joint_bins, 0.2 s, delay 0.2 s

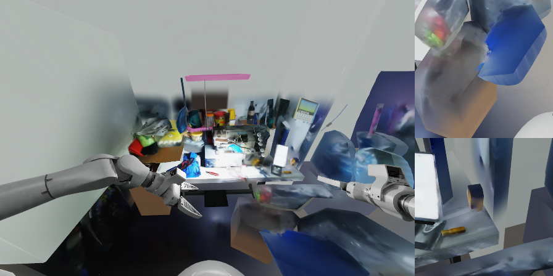R joints -95 -33 61 -139 78 -59 -23, 418 -553 230, 79 -25 -57, -30 -95 0, 119. L joints 33 82 33 -133 -46 32 -39, 385 73 133, 12 -68 -72, -98 -18 0, 119. Base. Camera 48 26 659, 87 0 -49, 0 -100 0

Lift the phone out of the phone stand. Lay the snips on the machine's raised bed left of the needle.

128 128 128 128 128 128 128 253 128 128 128 128 128 128 128 253 136 131 128
